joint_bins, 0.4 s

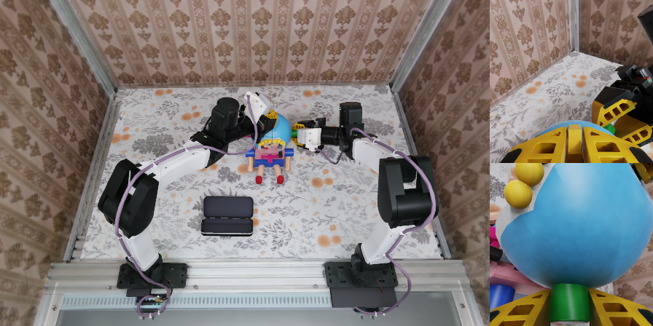R joints 4 100 58 3 -56 -84, 407 -133 155, 36 86 -37, 70 1 71, 24. L joints -37 102 71 16 18 6, 408 -57 245, 55 -80 -25, -83 -56 0, 8. Camera -154 6 958, 49 2 -87, 0 -100 -3

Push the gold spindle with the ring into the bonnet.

127 128 128 127 128 126 0 144 146 156 103 192 153 0
